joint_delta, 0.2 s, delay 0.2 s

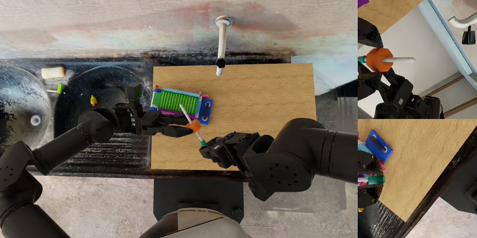R joints 35 -145 -42 -136 21 -25 23, 276 -31 186, 6 37 -93, -59 76 27, 15. L joints 114 121 84 -102 107 14 -59, 337 14 206, -13 -97 19, -55 23 80, 44. Camera 281 -5 890, 12 9 -99, 1 -100 -9

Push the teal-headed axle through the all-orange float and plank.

R500500500500500500500485 L513497495481493483513456
